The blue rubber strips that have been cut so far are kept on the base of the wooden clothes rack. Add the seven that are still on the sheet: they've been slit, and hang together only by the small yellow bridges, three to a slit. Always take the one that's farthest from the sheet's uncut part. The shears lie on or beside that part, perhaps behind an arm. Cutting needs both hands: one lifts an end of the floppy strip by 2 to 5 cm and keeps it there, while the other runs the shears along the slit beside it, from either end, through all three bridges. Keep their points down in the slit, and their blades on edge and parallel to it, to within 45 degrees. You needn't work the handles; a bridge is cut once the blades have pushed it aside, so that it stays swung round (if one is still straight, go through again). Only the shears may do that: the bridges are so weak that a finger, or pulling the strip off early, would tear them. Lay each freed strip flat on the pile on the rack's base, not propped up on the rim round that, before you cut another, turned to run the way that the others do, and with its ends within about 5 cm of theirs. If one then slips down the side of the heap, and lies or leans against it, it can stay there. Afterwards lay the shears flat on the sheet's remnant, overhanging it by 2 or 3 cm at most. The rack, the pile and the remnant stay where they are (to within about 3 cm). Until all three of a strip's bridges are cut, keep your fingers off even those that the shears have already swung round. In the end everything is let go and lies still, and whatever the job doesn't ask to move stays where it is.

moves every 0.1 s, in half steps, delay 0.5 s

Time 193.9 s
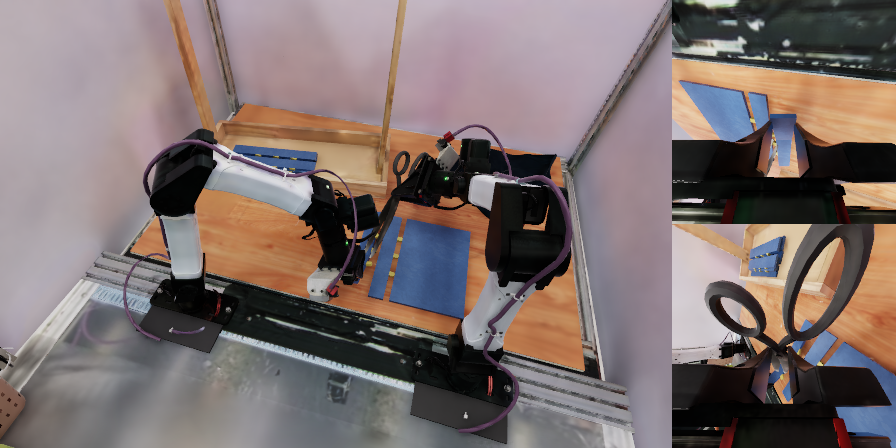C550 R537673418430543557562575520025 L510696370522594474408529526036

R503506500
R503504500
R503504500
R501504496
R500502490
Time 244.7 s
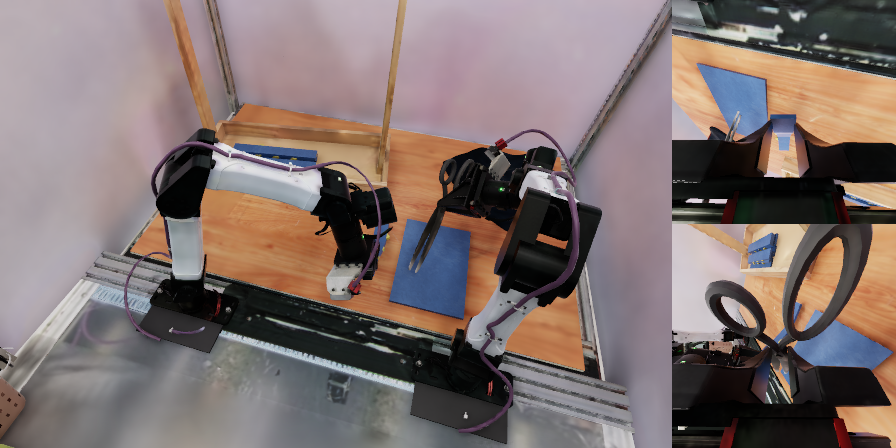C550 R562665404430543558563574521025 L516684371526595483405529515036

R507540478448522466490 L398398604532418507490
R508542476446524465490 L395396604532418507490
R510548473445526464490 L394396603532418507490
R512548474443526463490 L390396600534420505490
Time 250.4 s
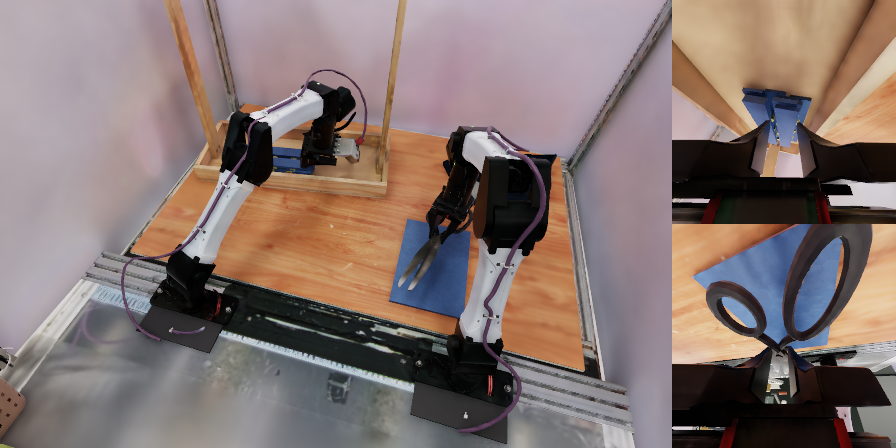C550 R561688393492599487582500443025 L479691468488597521485519403045

R500564503 L483360365505498494500
R500556507 L479370360506496492500
R502544511506500499490 L481400381506494492500
R501538508507500498490 L481428398504492495500
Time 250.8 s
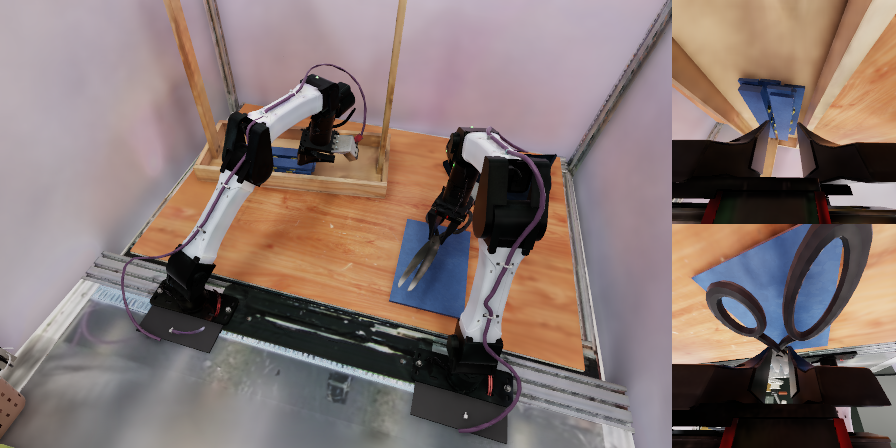C550 R561689393492599487582499443025 L477685464486597518485515402045

R501528506 L485458436501492498500
R502520501 L487476463501492498500
R502514501 L489484482503494500500
R502512501 L488486489504494498500
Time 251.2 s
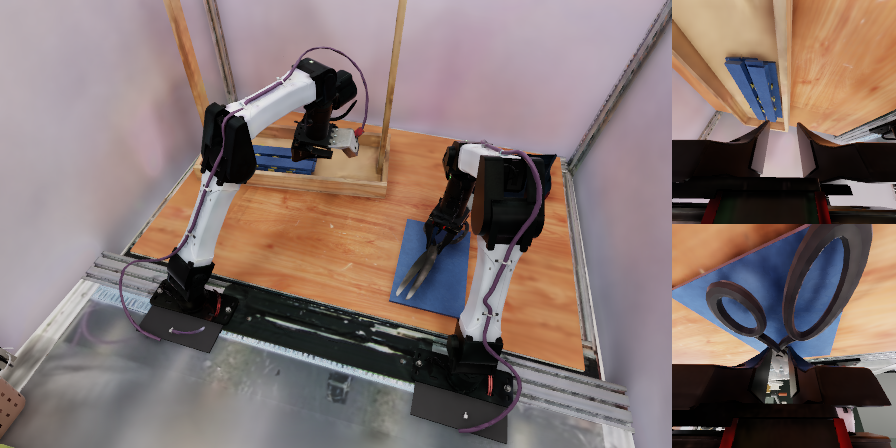C550 R561698392492599485582498443025 L476667446488597519483517403045

R501510498 L488484489504496498500
R500510497 L490482490504496498500
R500508497 L493482492505496496500
R501506498 L496482495
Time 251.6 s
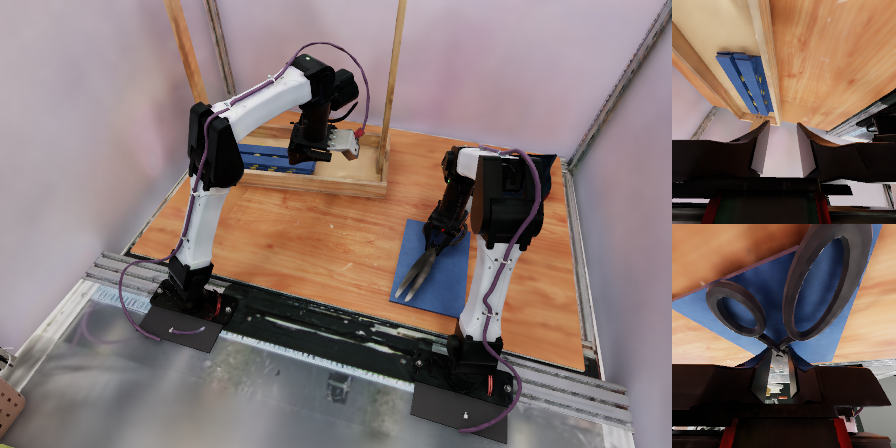C550 R561700393492599487582499443025 L476661437488597519483517403045

R501506498 L498490496
R501504498
R501504498 L502506501
R501504498 L502506501
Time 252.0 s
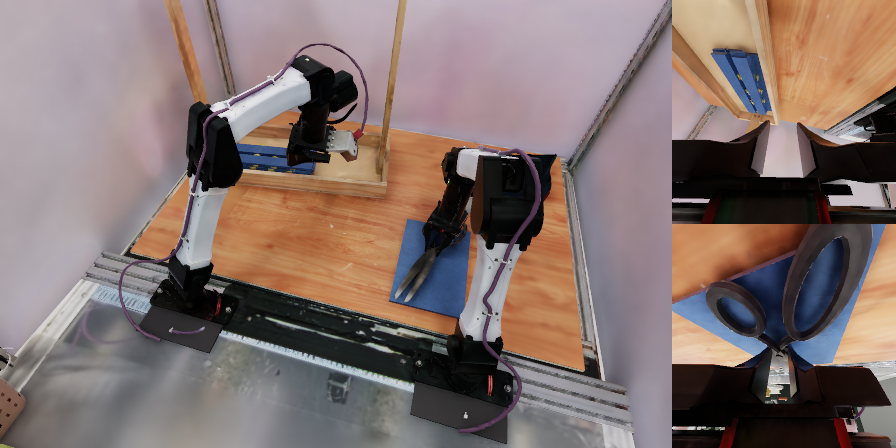C550 R561701393492599488582500443025 L475661436487597519485517403045

R501504498 L502506501
L502506501
L502506501
L502506501
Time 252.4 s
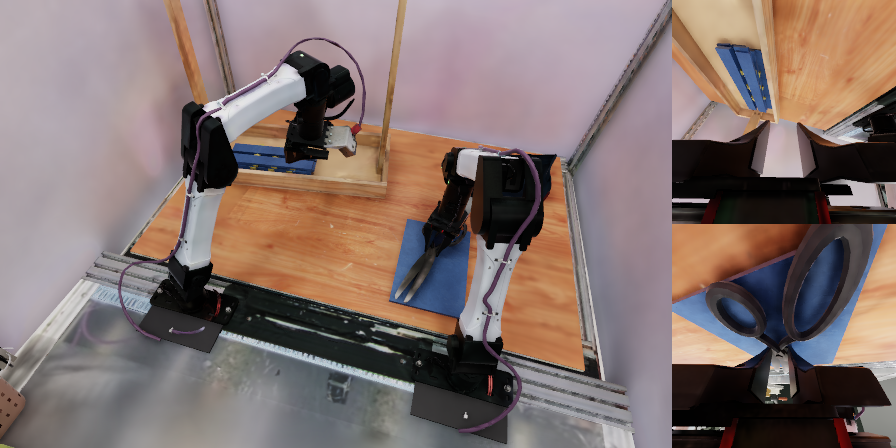C550 R561701393492599488582500443025 L474658436489597521486519403045

L502506501
L502506501
L502504501
L502504501
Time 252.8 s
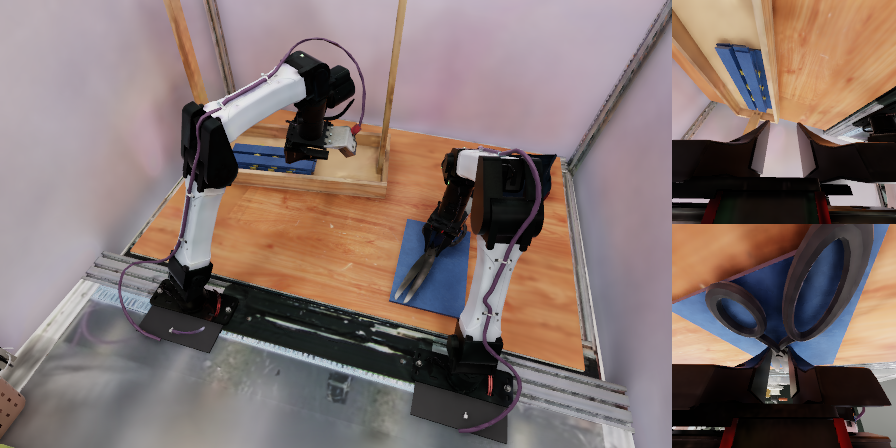C550 R561702393491599488582500443025 L474659436488597521486519403045

L502504501
L502504501
L502504501
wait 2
R501500498500500500521
R501500498499502502521
R500500500499502502520
R501496506
R501498506
R502498507
R501498508
R500476507
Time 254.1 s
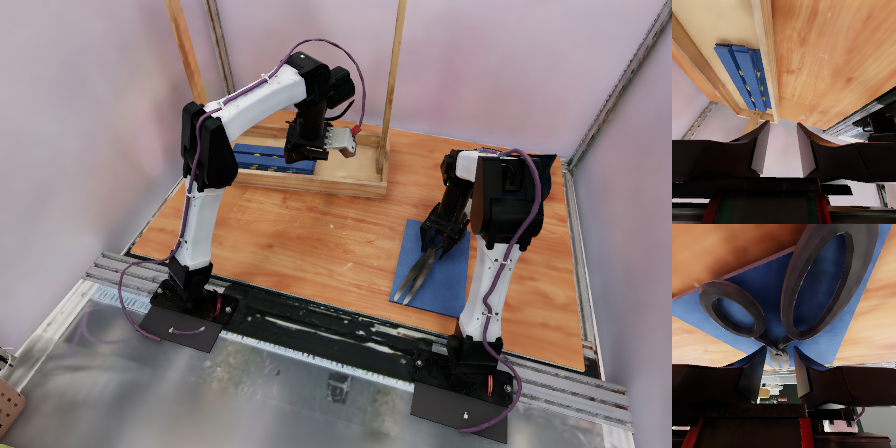C550 R561702392492599487582499443044 L474659436488597520486519403045

R500454507
R500420507
R500392507
R499368504
R500352497
R499364492
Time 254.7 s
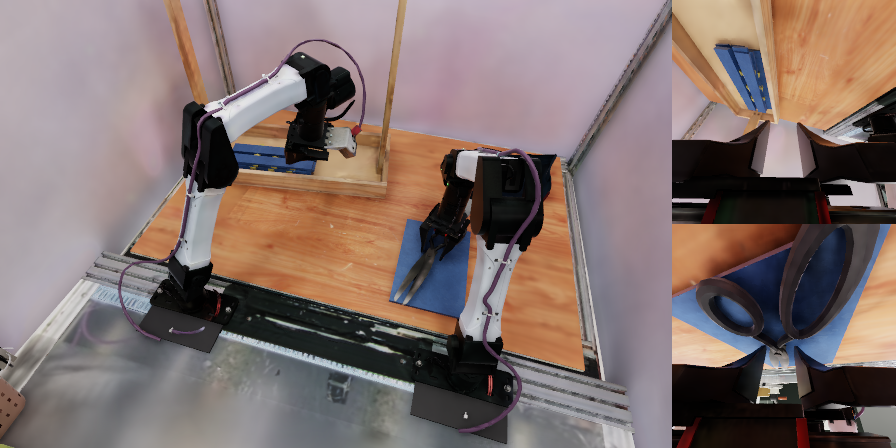C550 R561701392492599486582499443045 L474659436488597520486519403045

R498382483
R498422479
R497452480
R499472484
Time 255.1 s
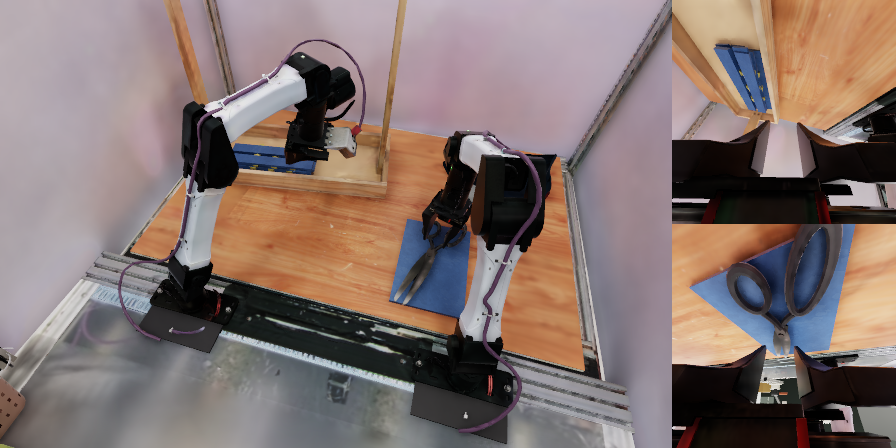C550 R561689395492599487582499443045 L474659436488597520486519403045

R499478492
R498480499507500500500
R499480502507500500500
R500482503507500500500
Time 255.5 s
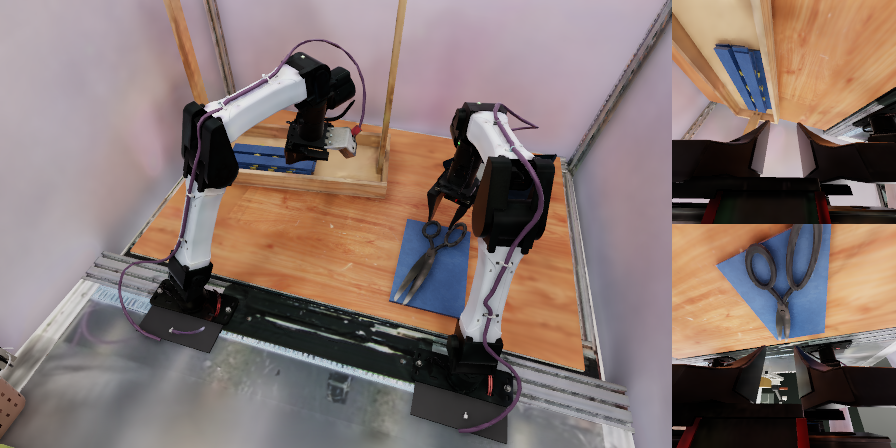C550 R561675395492599487582499443045 L474659436488597520486519403045

R500484503507500500500
R500490503
R500496503
hold
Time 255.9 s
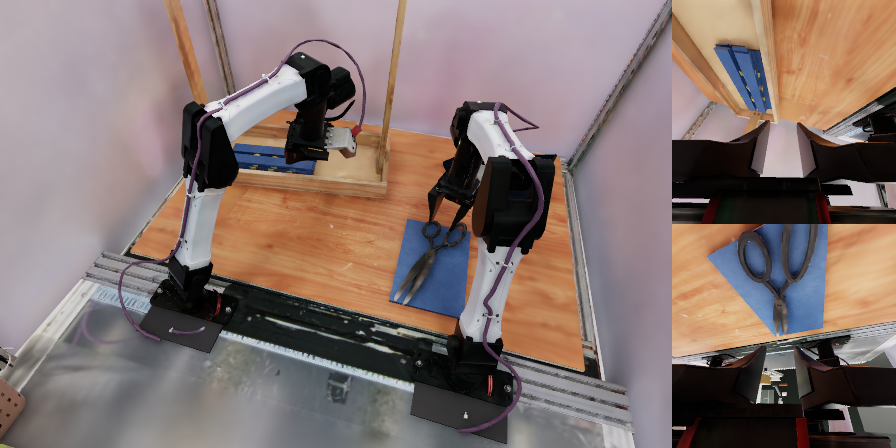C550 R561674393492598485582498443045 L474659436488597520486519403045

R500504503
R500504503
R499504502
R499504502
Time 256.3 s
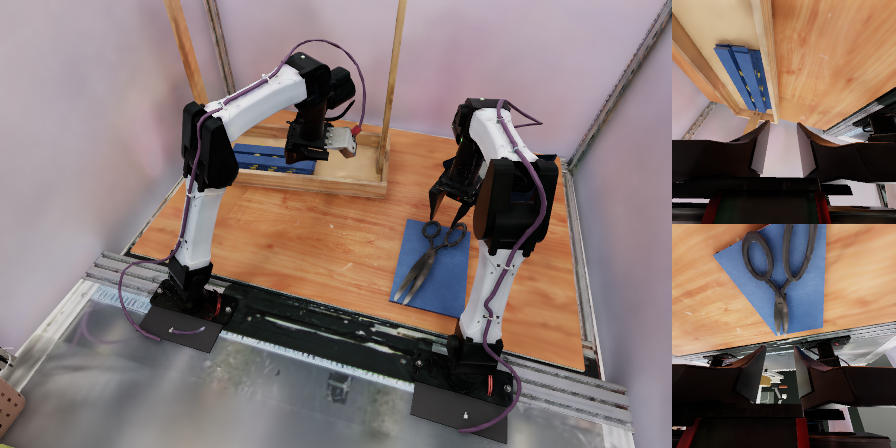C550 R561672393492599488582500443045 L474659436488597520486519403045

R499504502
R500504503
R500504503
R500504503
R499504502
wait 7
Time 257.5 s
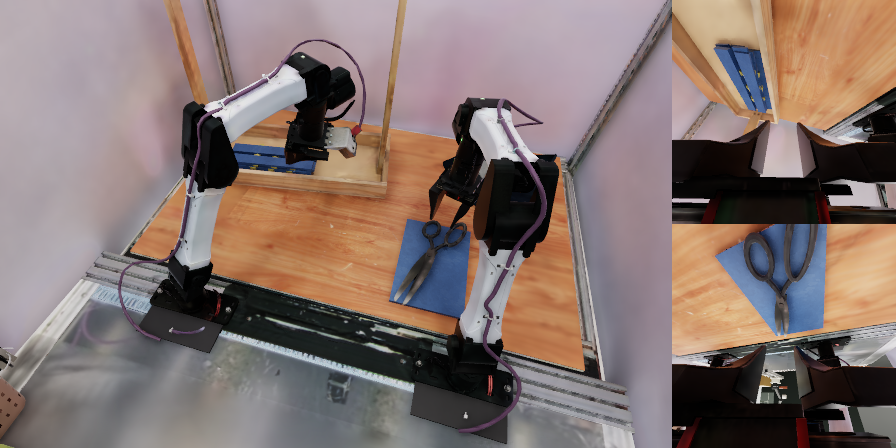C550 R561671393492599488582500443045 L474659436488597520486519403045

hold
hold
hold
hold
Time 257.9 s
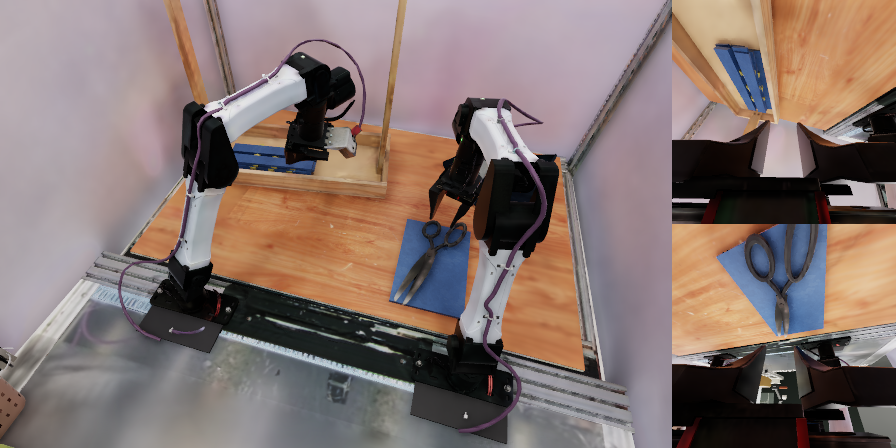C550 R561672393492599489582500443045 L474659436488597520486519403045

hold
hold
hold
hold
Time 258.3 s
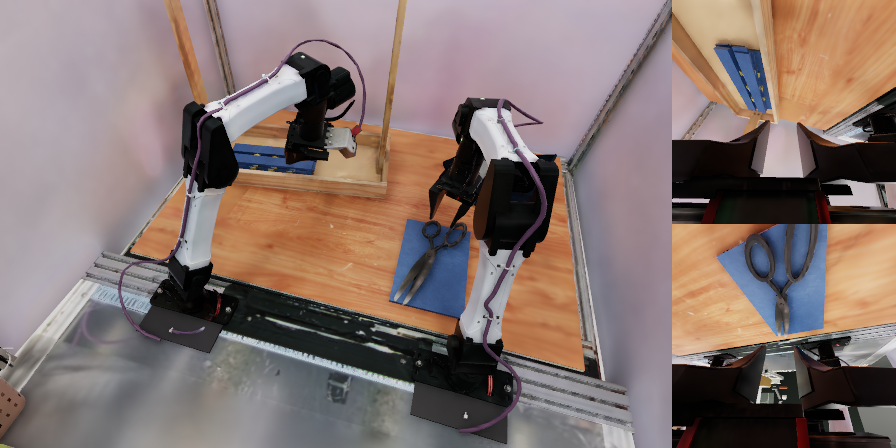C550 R561672393492599489582500443045 L474659436488597520486519403045

done
